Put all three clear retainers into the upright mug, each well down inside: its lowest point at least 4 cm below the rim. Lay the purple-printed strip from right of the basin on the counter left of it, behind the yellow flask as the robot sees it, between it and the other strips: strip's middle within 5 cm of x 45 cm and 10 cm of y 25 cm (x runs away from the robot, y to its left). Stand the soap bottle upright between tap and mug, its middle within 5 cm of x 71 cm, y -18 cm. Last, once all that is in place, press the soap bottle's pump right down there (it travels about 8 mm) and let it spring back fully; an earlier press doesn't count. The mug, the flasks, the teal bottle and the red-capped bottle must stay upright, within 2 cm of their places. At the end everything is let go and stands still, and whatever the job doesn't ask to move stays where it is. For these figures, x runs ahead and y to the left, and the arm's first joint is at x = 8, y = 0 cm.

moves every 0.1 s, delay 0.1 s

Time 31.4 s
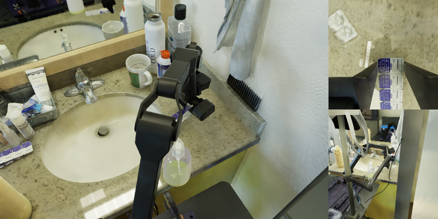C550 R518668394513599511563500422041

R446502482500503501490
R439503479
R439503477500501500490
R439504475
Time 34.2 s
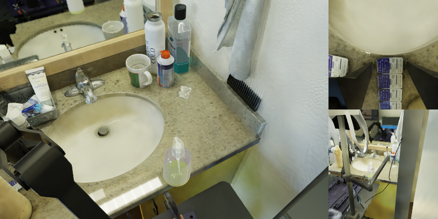C550 R402677345513598511568500427058

hold
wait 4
R501490500
R502480501
R508477500501497502500
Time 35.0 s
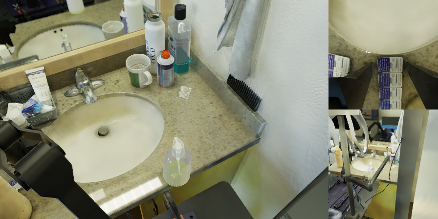C550 R402675346513598512568500427058

R516481499501494503500
R533484495504488506500
R547483492506484509500
R556483491509482510500
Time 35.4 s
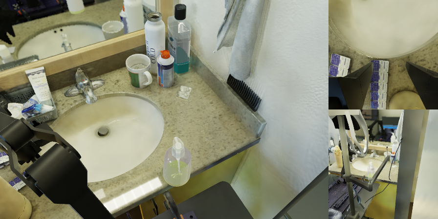C550 R412666344505599516576506435058

R558483491511482509500
R560483490514483507500
R560482490516485505500
R560481490518488503500
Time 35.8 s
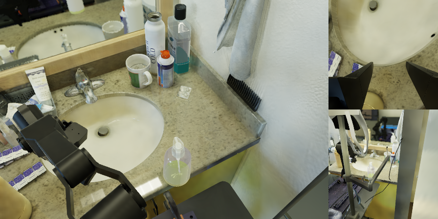C550 R438658340486593533588527460058

R560481490519491501500
R561481490520495497500
R562481490521498494500
R562482490521503490500
